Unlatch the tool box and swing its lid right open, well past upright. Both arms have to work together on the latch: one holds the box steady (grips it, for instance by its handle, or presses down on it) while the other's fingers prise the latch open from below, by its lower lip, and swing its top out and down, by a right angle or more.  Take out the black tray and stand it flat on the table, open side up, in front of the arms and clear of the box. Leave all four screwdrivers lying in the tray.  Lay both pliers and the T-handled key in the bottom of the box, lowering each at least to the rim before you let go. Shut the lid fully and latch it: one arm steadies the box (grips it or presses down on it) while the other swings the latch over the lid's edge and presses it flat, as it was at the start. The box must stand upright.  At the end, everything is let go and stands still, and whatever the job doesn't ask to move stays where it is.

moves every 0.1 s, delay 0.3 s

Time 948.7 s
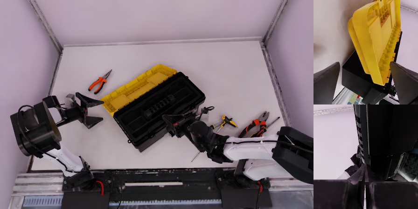C559 R500698355446522582510598481000 L429720374569542558520411541087

R503512499498500495500 L497499499
R503512499498500495500 L497499500
R503512499498500495500 L496499501
R502512499498500495500 L496499501
R502513498498500495500 L496499502
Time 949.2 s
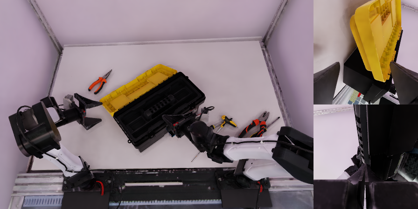C559 R500698355446522582510598481000 L428719373570542558520411541087

R502512498498500495500 L496499502
R503512499498500495500 L496499502
R503512499498500495500 L496499502
R503513499498500495500 L496499502
R502512499498500495500 L496499502
R502512499498500495500 L498501500
R502512499498500495500 L500502499
R503513499498500495500 L501503498
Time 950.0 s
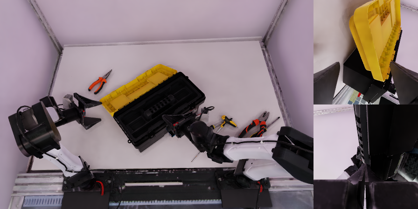C559 R500698355446522582510598481000 L427718374569542558520411540087

R503512499498500495500 L501503498
R503512499498500495500 L501503499
R502512499498500495500 L501503499
R502512499498500495500 L501503499
R502512498498500495500 L500503499
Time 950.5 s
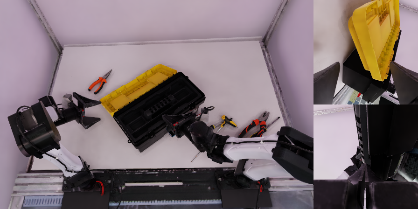C559 R500698355446522581511598481000 L427718373570542558520411541087

R503512499498500495500 L501503499
R503512499498500495500 L501503499
R503512499498500495500 L501503499
R502512498498500495500 L501503499
R502512499498500495500 L500503499
R505498500496498494500 L499483502
R509484501494497493500 L499464504499501501500
R510470500493496492500 L496465512501504507500
R508457502494495494500 L495473516503508514500
R499450502498491493517 L495495519502511519490
R493450502501488492517 L496513519498512522490
R489461501504485487540 L495523520497512524488
R486468500507483485528 L493526521497512525494
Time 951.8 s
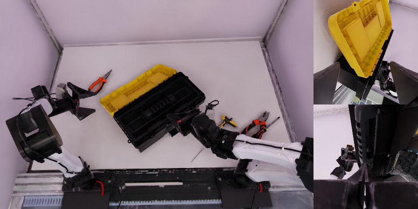C559 R505693356448538577525593471008 L424705381569544558532410531081

R484471501510481483540 L491524521499513526500
R483472503511481483525 L490522522500514526500
R483469504513480484518 L491523520499515526500
R483466506514479486500 L491523519499515526500
R484467506514479486500 L492523518499515526500
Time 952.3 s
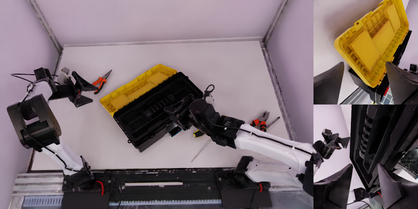C559 R503691355447552567553582478063 L421708392564560549558421521072

R485465507514478487500 L491523517499516526500
R485464507514477488500 L491522517499516526500
R486464508514477489500 L491521516499517525500
R486465508514476489500 L491521515498518525500
R486466508514476489500 L492521514498518525500
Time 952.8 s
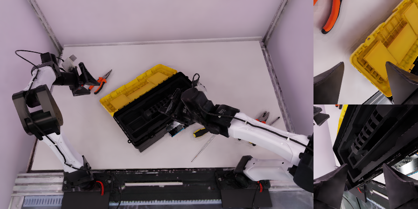C559 R501690354447561559574568496065 L420710400556572542577436506072

R487466509514475490500 L492520513498518525500
R488466510514475490500 L493520512498518525500
R489466510514474491500 L492518512498519525500
R489466510514473492500 L492517512498519525500
R489466509513473493500 L492517511498520524500
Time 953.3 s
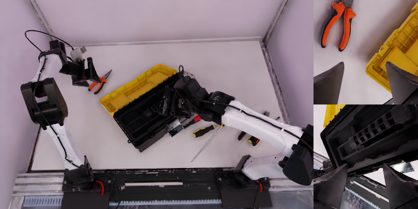C559 R501688355448570549585549521065 L419713409545582534589457486072

R490467510513472493500 L493517510497520524500
R489467510513472494500 L493516509497520524500
R490468511513471495500 L493515509497520524500
R490470511512471496500 L493515508497520524500
R490471511512470496500 L493513509497520524500
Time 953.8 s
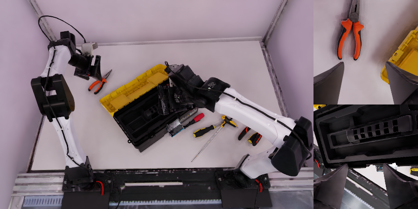C559 R501684355449577537582531548065 L418715416533590528590479463072

R490474511512470498500 L492513504496514520500
R489478511512469499500 L492512499496509515500
R489482512511469500500 L492511494495504510500
R487484514511469501500 L492509495496501508500
R486485515511468502500 L494508497497500507500
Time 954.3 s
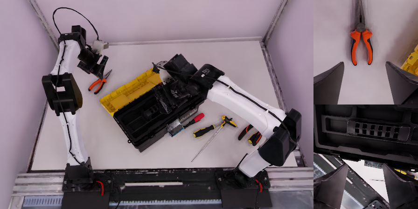C559 R502683356451584523564517575065 L418717420520595523583496444072

R485486515511468504500 L494508498497500506500
R485485515511467505500 L495508498497500506500
R484485515511467506500 L495508498497500506500
R482485516511467508500 L495509498497500506500
R482487516510467509500 L495509498497500506500
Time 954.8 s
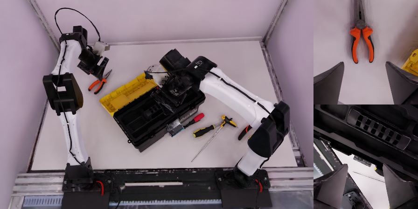C559 R503685357453588509539511592065 L418717420519596522582496443072

R481488516510467510500 L495509499497499506500
R480488516509467511500 L495510499497499506500
R479487516509467512500 L495510499498499506500
R479487515509467514500 L496510498497499505500
R479488515509467515500 L496510498497499505500
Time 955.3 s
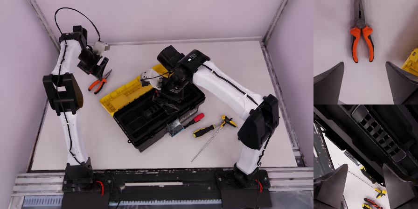C559 R502688359454589494504509600065 L418717420519596522582497443072

R479488514508467516500 L496510498497499505500
R478487514508469517500 L496510498497499505500
R477488514508471518500 L496510498497499505500
R479487511507476517500 L496509498498499505500
R479486511507478518500 L498507499498500504500
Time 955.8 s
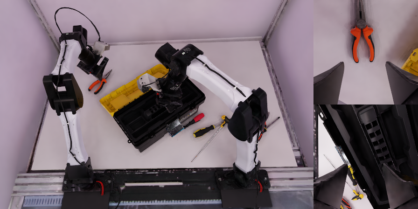C559 R501690362455587479469506595065 L417717420519596521582497443072

R478486512507478519500 L500504499
R479486512506480518500 L501503499
R480486511506485516500 L501502499
R482485509505491514500 L502501499
R484483507505495513500 L502501499
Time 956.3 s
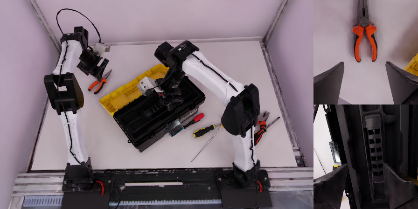C559 R499692364454583469445501584065 L416719419515597520582499443072

R484482508504497512500 L502501499
R485483508504498512500 L502501499
R485483508504499511500 L502502499
R484483509504499511500 L502501499
R485483509504500511500 L501501499
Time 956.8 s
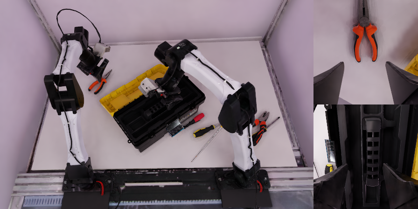C559 R498692364454582466439499579065 L416719419515597520582499443072

R485483509504500511500
R484483509504500511500
R485483509504500511500
R485483509504500511500
R485483509504500511500
R484483509504500511500
R485483509504500511500
R486484509504500510500
R487485509504500509500
R488485509504500509500
R488486509504500509500
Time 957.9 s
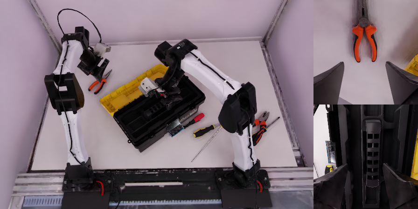C559 R497692364453581465439499579065 L416719419514597520582499443072

R489487508504500508500
R489487508504499508500
R488487508504499508500
R488487508504499508500
R489487508504500508500
R489488507503500508500
R489489507503500508500
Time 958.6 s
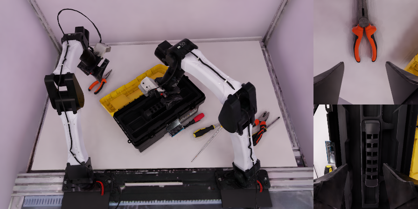C559 R497691364452581466439497579065 L416719419514597520582499443072

R489489507503500508500
R488495507501500506500 L503510506500498500500
R486500506499500504500 L505519512500496500500
R486507506498500503500 L505529511500496500500
R486511505498500503500 L504532511502496500500
R488507504499500504500 L502520510504497500500
R489505503499500505500 L500513511505498500500
R489506504500500505500 L499508514507498500500
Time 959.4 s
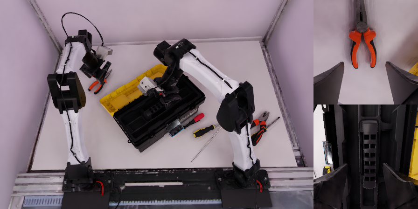C559 R496694365454581464439500579065 L418728419514598515583497445072

R488507504500500505500 L499509512506499500500
R487507505500500505500 L499511509504499500500
R486504506501500506500 L499504510504499500500
R487504506501500506500 L499500510505499500500
R487506505501500506500 L499500508504499500500
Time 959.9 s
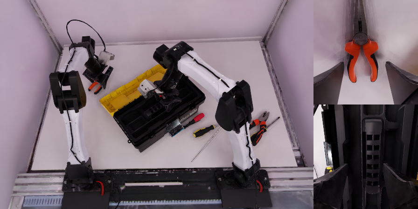C559 R497697364455581462439504579065 L418734420514598516584497445072

R487507505501500505500 L499500506503499500500
R486507505500500505500 L499497506503499500500
R486505506501500506500 L499497507503499500500
R487503506501500506500 L499497507503499500500
R487501506501500506500 L499497507503499500500
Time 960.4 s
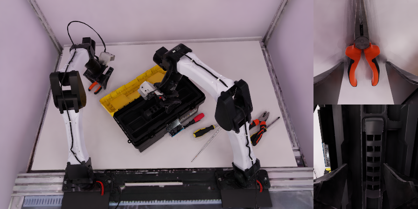C559 R497700364456581461439505579065 L418735420514598517584498445072

R487498506501500506500 L499497507503499500500
R487498505502500506500 L499497507503499500500
R487497505502500506500 L499497507503499500500
R487496505502500507500 L499497505
R487496506502500506500 L500497504
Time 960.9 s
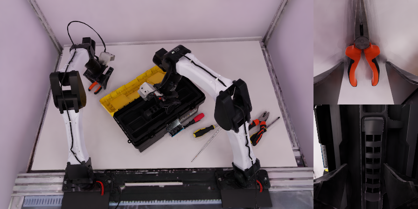C559 R497702364457581460439506579065 L418735421514597518584498445072

R487496505502500506500 L500497502
R487496505502500506500 L499498501
R488496505502500506500 L499498501
R488496506502500506500 L500497501
R488496506502500506500 L500498501
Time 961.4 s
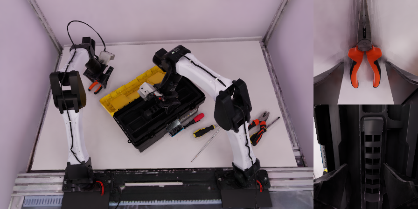C559 R497702364456581460439506579065 L418735422513597520584499446072

R488496505502500506500 L499498500
R487496505502500506500 L499498500
R487496505502500506500 L500498500
R488496505502500506500 L500498500
R488496506502501506500 L499498500
R488496506502500506500 L500498500
R488496505502500506500 L500498500
R488496505502500506500 L499498500
R488496505502500506500 L499498500
R488496505501500506500 L499497500
R488496505502500506500 L500498500
R488496505502500506500 L500498500
R487496505502500506500 L500498500
R485496506501500506460 L500498500500500500460
R482496507502500506460 L500498500500500500460
R482496508502500506460 L499498500500500500460
R486495505501501506473 L500497500500500500460
R487494504501501505475 L500497500500500500460
R488494504501501505475 L500498500500500500460
R488494504500501505475 L500497500
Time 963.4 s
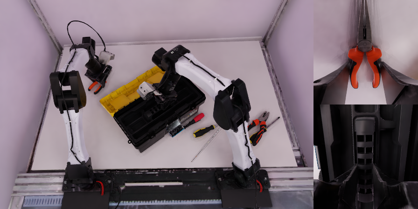C559 R495702366455581461439504579026 L418735422513597520584499446052

R487494504501501505490 L499497500
R487494504501501505490 L500497500
R488494504501501505490 L500497500
R488494504501501505490 L499498500
R488494504501501505490 L499497500
R488494504501501505490 L500498500
R488494504501501505490 L500497500
R488495503500501505490 L500497500
R489495502500500505490 L500498500
R491495501500500505490 L500497500
R491495501500500505490 L500497500
R492495501500500504490 L500497500
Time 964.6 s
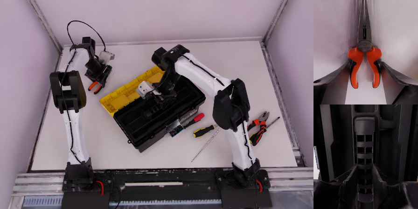C559 R495702366455581462440504580026 L418735422513597520584499446052

R492495501500500504490 L499497500
R492495501500500504490 L499497500
R492495500501499504490 L500497500
R492495500501499504490 L500497500
R493495500501499504490 L499498500
R493495500501499504490 L499497500
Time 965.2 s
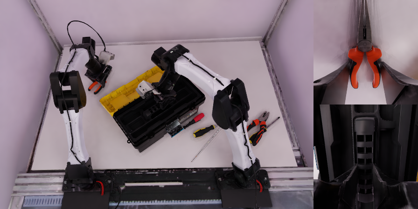C559 R494702366454580461440504580025 L418735422513597520584499446052

R493495500501499504490 L500497500
R493495500501499504490 L500498500
R493495500501499504490 L499498500
R493495500501499504490 L500497500
R493495500501499504490 L499497500
R494496500501499504490 L500497500
R495496500501499503490 L500497500
R496496500 L500497500
R496496500 L500498500
R496497500 L499498500
R497491499 L499497500
R498486498 L500498500
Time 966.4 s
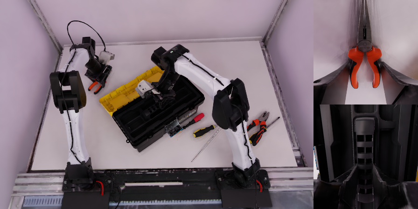C559 R494702367453580462440503580025 L418735422513597520584499446052

R499480498 L500497500
R502479496 L500497500
R504478495501499501490 L500498500
R506480494503499501490 L500498500
R506476494506499503490 L499498500
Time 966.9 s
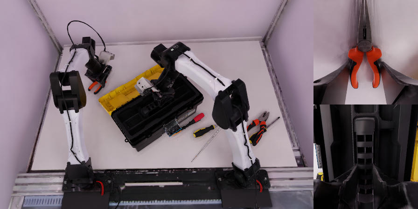C559 R492696367450578463440499580025 L418735422513597520584499446052

R506469494509499505490 L500498500
R506457495512499508490 L500498500
R506450495515499509490 L500497500
R508449498516499509490 L500497500
R509452502516500508490 L500498500
